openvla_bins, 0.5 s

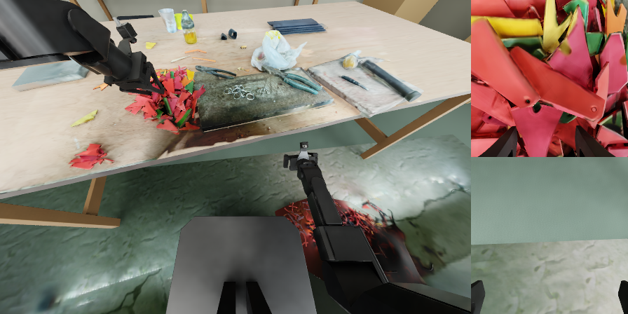R 306 -9 665, 10 -45 89, 99 -7 -15, 99. L -237 -194 385, 22 9 97, 97 2 -22, 42. Base. Camera 280, 0 -50 -86

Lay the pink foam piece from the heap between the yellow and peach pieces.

128 128 128 128 128 128 254 125 127 131 128 126 127 106 128 128 128
